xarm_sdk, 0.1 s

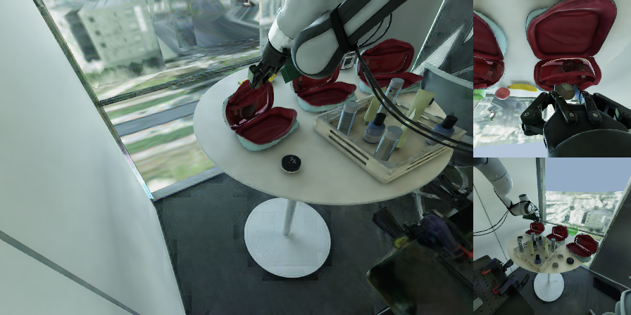R 750 225 157, 53 14 -84, -22 97 2, 45. Camera 146 562 500, 67 -26 -70, -43 -90 -8
arm.set_servo_cartesian([749.6, 225.0, 157.4, 178.4, 32.9, -168.1])
arm.set_gripper_position(435)

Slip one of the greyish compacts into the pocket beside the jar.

arm.set_servo_cartesian([763.6, 231.3, 146.2, 180.1, 33.5, -166.2])
arm.set_gripper_position(48)
